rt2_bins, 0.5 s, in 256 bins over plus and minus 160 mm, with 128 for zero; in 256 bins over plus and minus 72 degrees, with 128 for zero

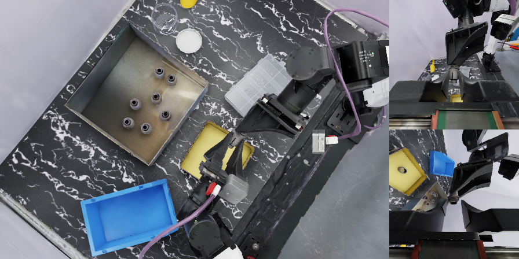R 243 24 349, 5 90 -44, 12 43 89, 42. L 246 57 343, 6 -99 15, -98 -9 -20, 26. Camera 274 166 1027, 8 -11 -99, -80 -59 0

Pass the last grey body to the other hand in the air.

0 127 129 128 128 128 129 140 128 128 128 128 129 128 255
